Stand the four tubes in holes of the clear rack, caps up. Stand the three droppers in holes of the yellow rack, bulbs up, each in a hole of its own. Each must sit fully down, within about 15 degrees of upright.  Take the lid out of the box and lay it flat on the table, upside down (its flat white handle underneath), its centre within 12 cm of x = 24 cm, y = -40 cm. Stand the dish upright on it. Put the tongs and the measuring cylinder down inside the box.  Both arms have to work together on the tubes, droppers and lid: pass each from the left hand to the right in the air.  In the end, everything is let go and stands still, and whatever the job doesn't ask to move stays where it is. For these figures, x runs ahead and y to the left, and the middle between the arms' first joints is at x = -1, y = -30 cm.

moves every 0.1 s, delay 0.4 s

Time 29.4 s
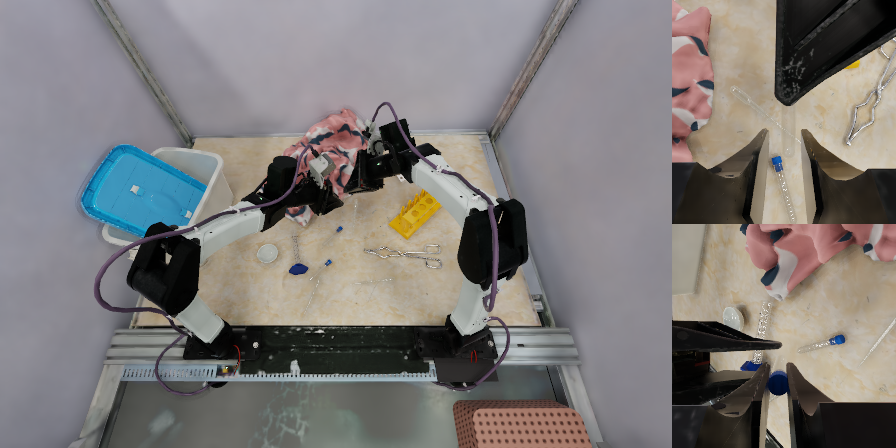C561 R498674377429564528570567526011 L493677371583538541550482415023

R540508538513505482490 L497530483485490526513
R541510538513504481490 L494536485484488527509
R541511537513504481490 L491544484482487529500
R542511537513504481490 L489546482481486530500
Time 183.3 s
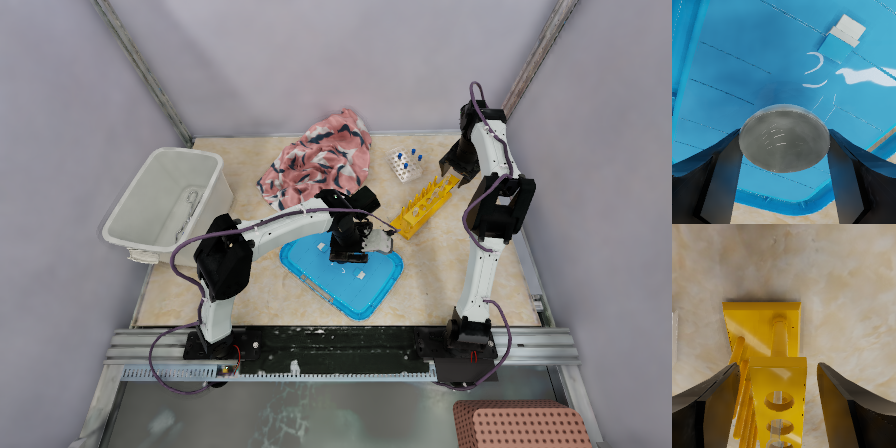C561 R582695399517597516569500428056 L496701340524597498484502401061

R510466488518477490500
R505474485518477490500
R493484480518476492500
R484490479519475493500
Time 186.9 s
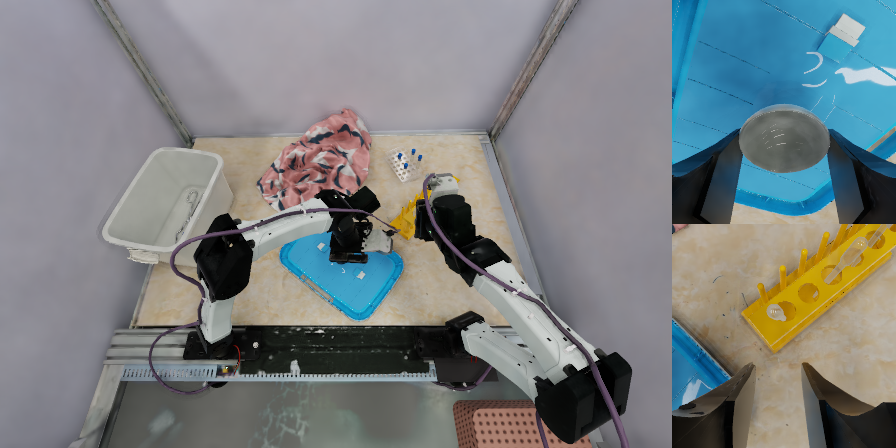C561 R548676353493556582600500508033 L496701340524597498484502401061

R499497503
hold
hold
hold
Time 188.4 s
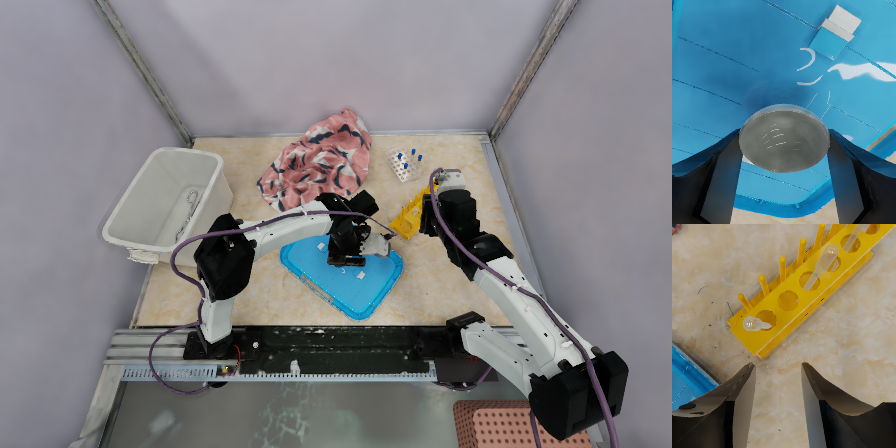C561 R554673356500556583600500500033 L493705338521598496484500401061

R511485495495497499500 L501511507
R508488494495496499500 L501509506
R506489495495496499500 L501508507
R506488496496497499500 L500508506
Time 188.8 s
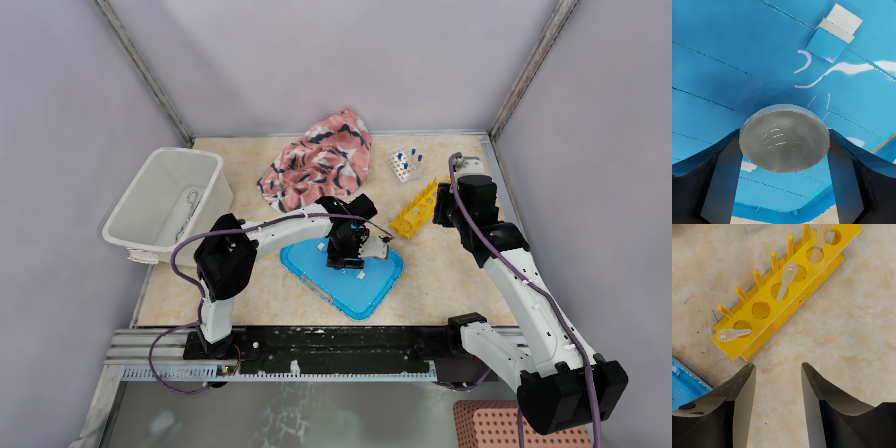C561 R559668356503559581600501496033 L493707338521598496484500401061

R505488496497497499500 L499508506
R505489496497497500500 L499508506
R504489496497497500500 L500508504
R503490497498497500500 L499508503
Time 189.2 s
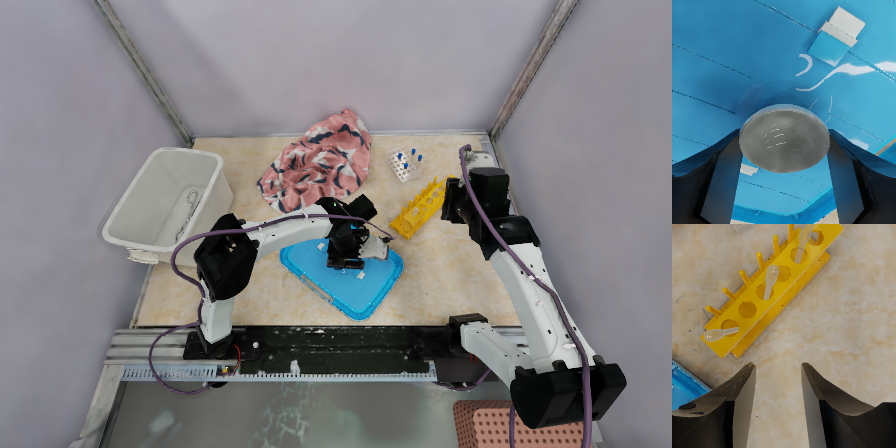C561 R564665356504562578600500494033 L493708338522598497484500401061

R502491497498496500500 L498508502
R501492497499496500500 L498505501
R500492497499496499500
R498492498499496499500
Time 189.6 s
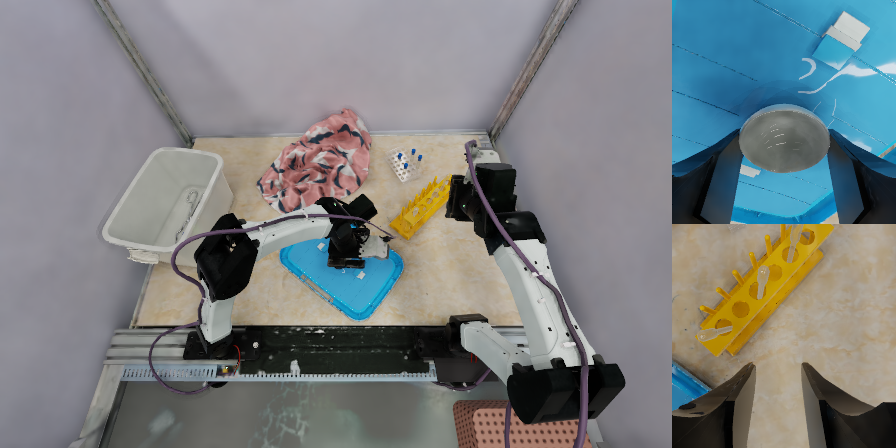C561 R566663356505564577600500493033 L494708339522597497485501401061

R498492498500496500500
R499492498500496500500
R499493498500497500500
R498493498500497500500
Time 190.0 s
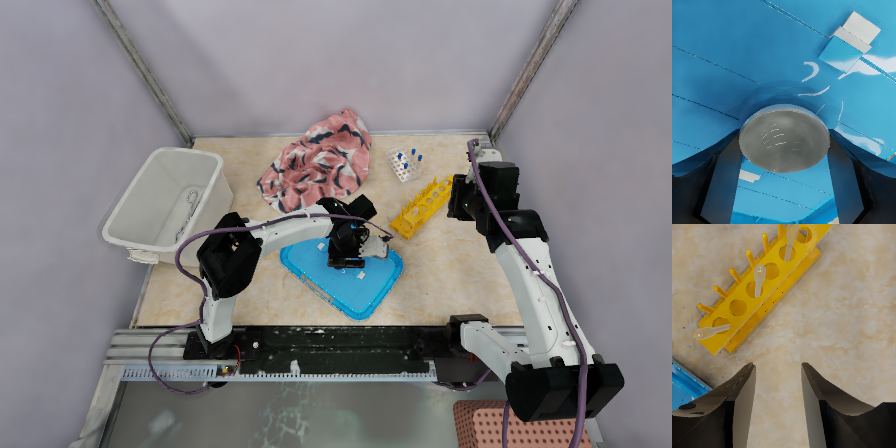C561 R567662356505565576600500493033 L493710339522598497486500401061

R499495499
R499498499
hold
hold
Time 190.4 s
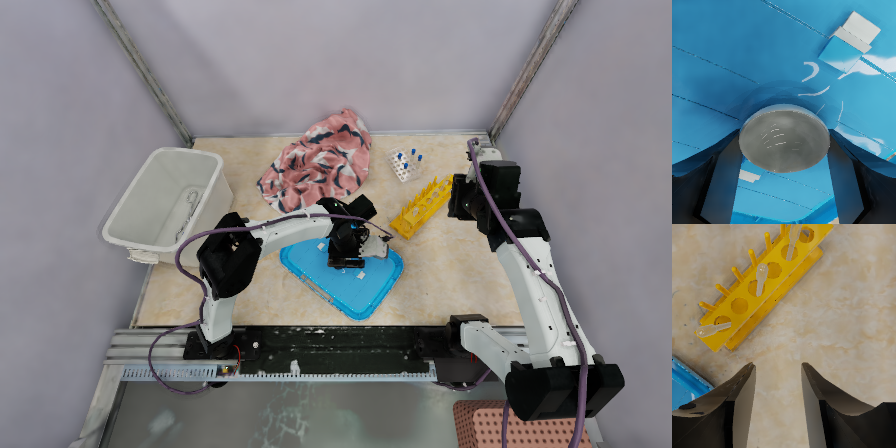C561 R566661356504565576600500495033 L493710339522598497486500401061

hold
hold
hold
L500500500500500501518
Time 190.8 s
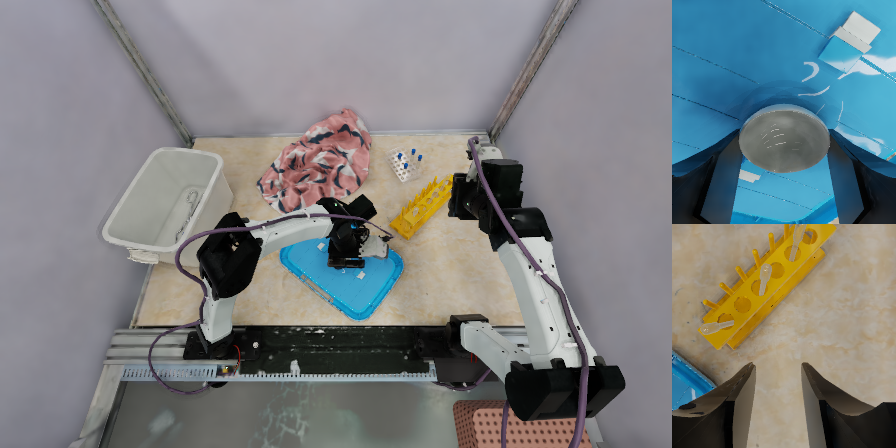C561 R566660355503565576600500497033 L493710339522598497486500401061

L500500500500500501518
L500500500500500501517
hold
hold
hold
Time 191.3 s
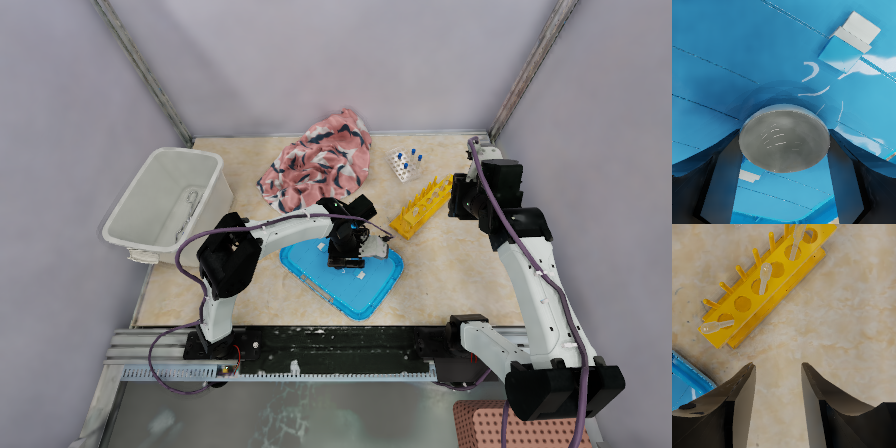C561 R566660355502565576600500497033 L493710339522598497486500401061

hold
L502497501
L502495501
L502486502
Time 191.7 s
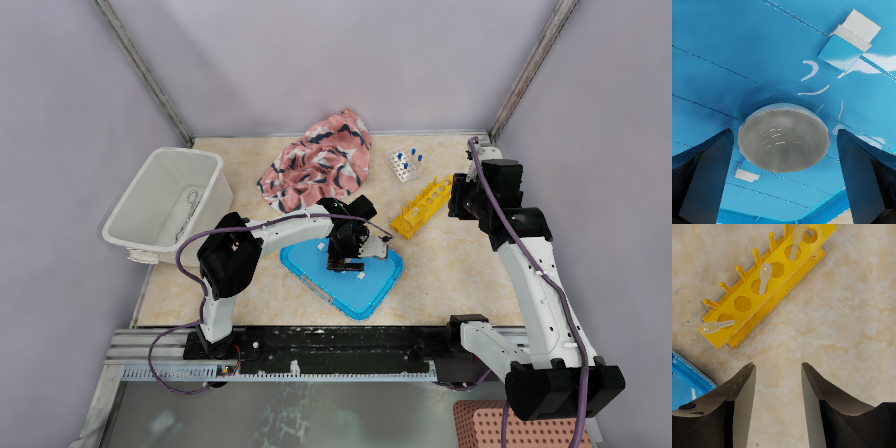C561 R566660355502565576600500497033 L493710339521598497486500401077

L503478502
L500467500501498497500
L496461497501496496500
L486458489502491493500
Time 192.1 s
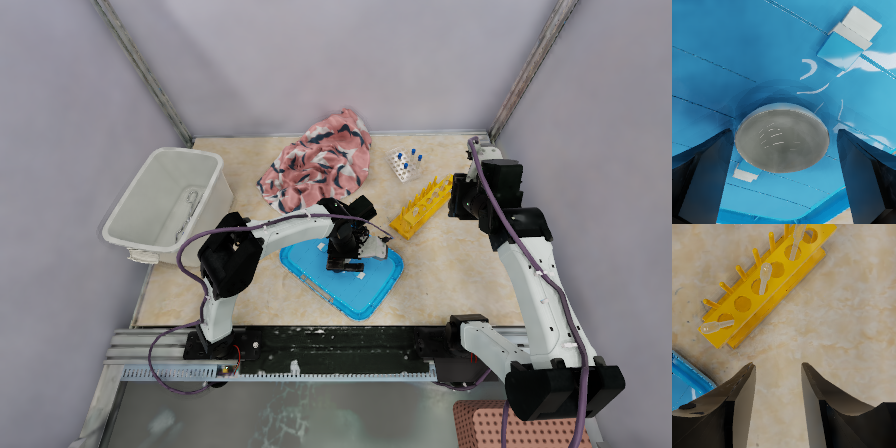C561 R566660355502565576600500497033 L493710339520598496486499401077

L481453484503486489500
L474453479505482486500
L472459478504479484500
L473466479504477484500
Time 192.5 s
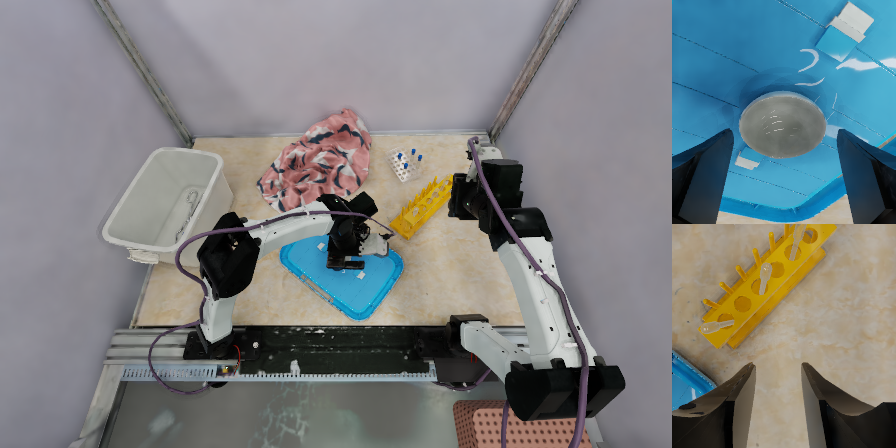C561 R566660355502565576600500497033 L492706339519598496488498401077

L475469481504476483500
L476470481505476483500
L476470482505476483500
L476469482506476483500
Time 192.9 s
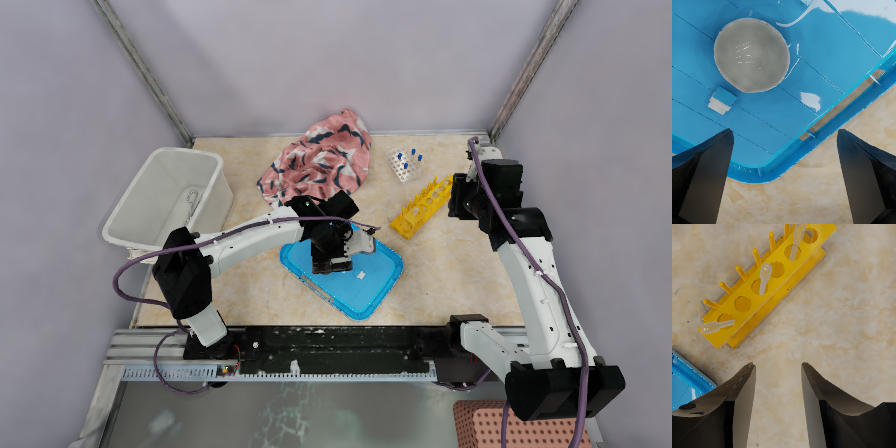C561 R566660355502565576600500497033 L483693332528596503503502400077

L476470482505476483500
L475472482505476484500
L474473481504476485500
L475478483503478487500
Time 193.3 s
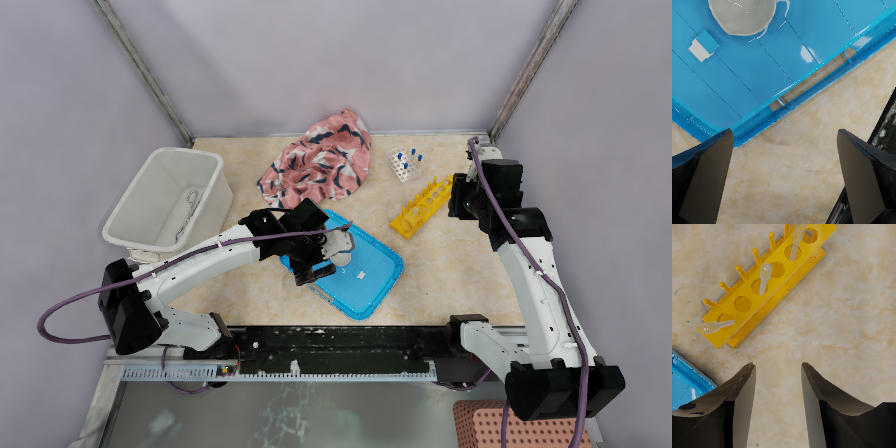C561 R566660355502565576600500497033 L473685324539591513525503403077

L476483483501481489500
L484492488500487493500
L491499492499491497500
L497504496500495499500
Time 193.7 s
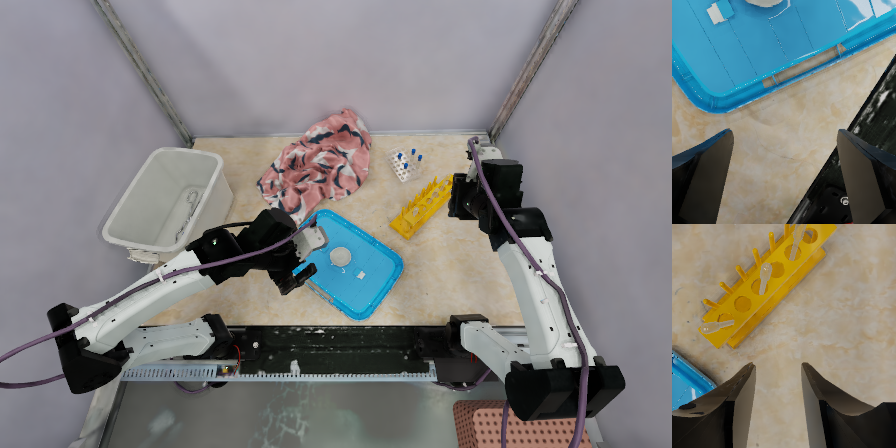C561 R566660355502565576600500497033 L466676319547584526544503410077

L500505498
L501504499
L501502500
L502502500
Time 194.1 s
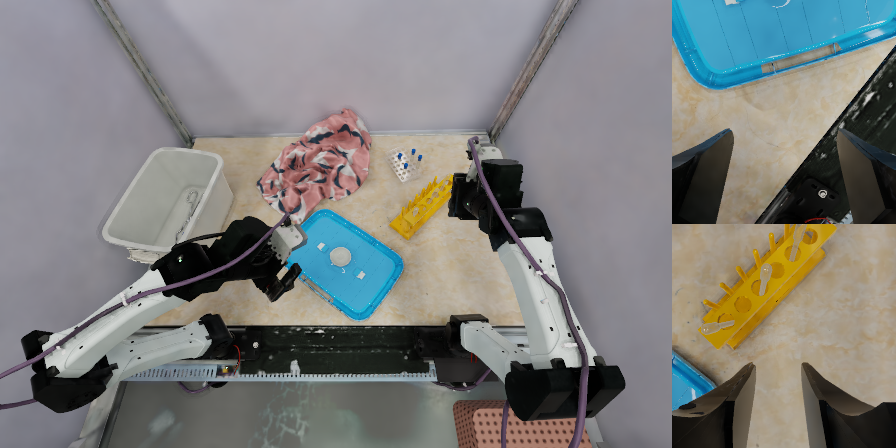C561 R566660355502565576600500497033 L460671315550579535558500419077

L502501500
L503499501
L503497502
L503497503
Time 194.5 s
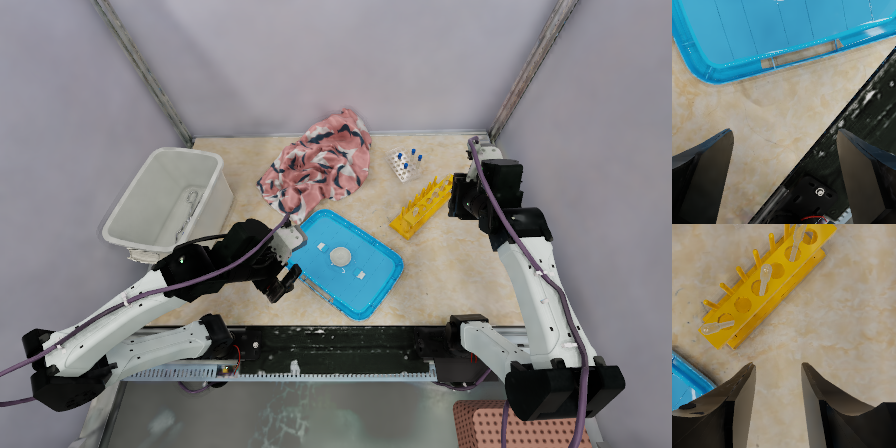C561 R566660355502565576600500497033 L459672315549580535560499420077

L503498502
L502499501
hold
hold
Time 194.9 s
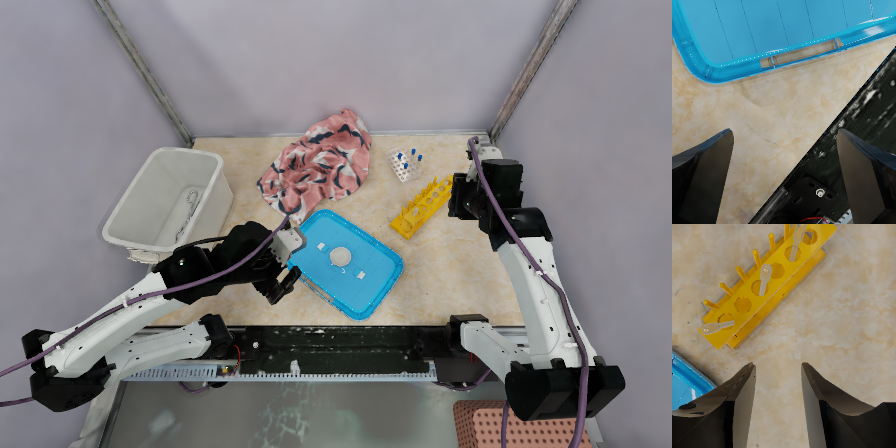C561 R566660355502565576600500497033 L459672314549579536559500420077

hold
hold
hold
hold
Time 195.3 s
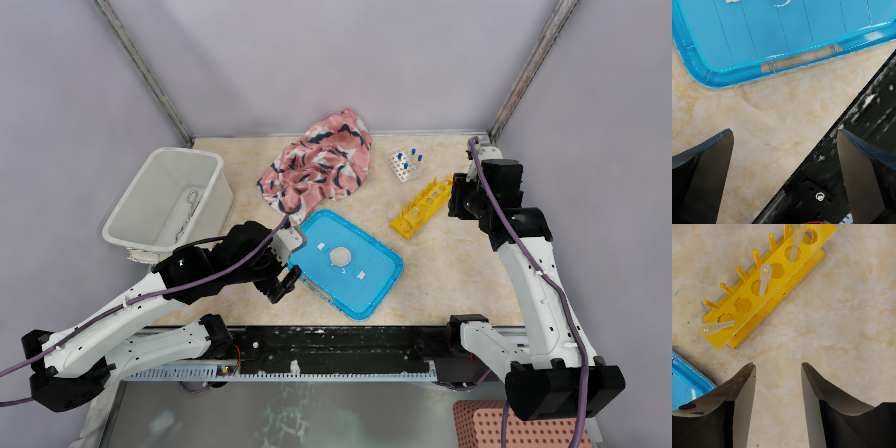C561 R566660355502565576600500497033 L460672315550578537559500420077

hold
hold
hold
hold
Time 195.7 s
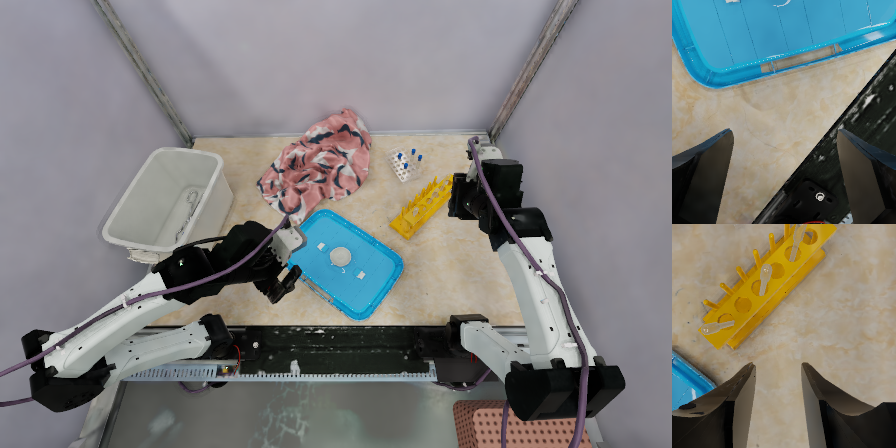C561 R566660355502565576600500497033 L460672315550578537559500420077

hold
hold
hold
hold
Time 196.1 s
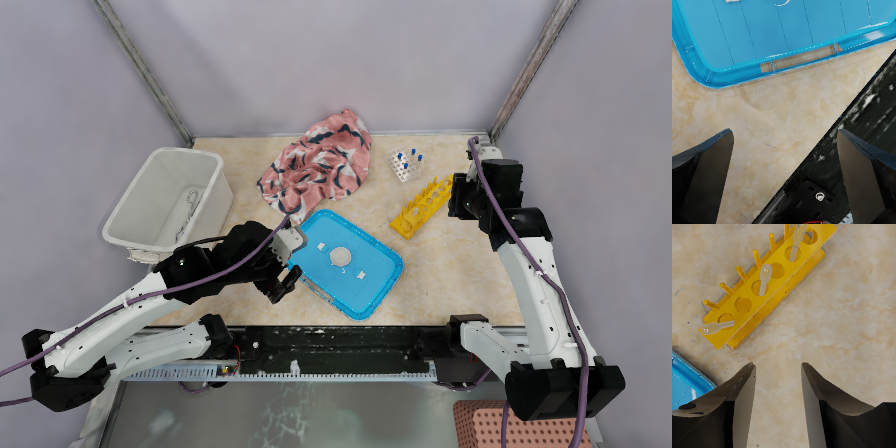C561 R566660355502565576600500497033 L460672315550579537559500420077

done
